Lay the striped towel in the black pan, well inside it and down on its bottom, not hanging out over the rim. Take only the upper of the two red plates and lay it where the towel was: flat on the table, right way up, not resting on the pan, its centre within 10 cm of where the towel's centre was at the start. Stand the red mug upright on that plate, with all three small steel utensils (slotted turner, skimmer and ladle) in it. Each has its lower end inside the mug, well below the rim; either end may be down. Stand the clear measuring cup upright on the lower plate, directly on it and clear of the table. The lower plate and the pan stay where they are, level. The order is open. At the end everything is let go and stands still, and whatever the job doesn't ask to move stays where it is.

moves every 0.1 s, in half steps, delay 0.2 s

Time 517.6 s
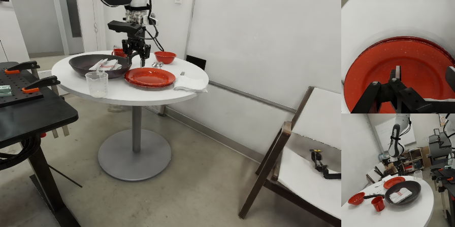C531 R467561445500600500414500551066e390416410

R559518484500562500500
R559518484500562500500
R561518483500564500500
R557516484500560500500
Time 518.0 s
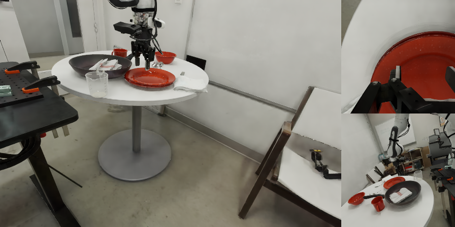C531 R474562442500600500433500574066e393419412

R553516486500554500500
R545516489500546500500
R532516493500532500500
R527516494500528500500
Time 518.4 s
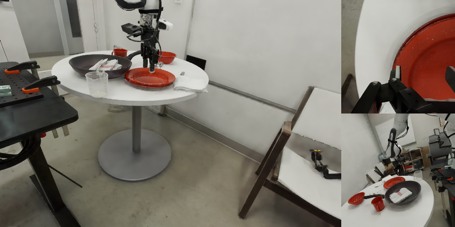C531 R481563440500600500454500589066e395422413

R524514493500526500500
R526512492500528500500
R528512491500528500500
R528512491500526500500
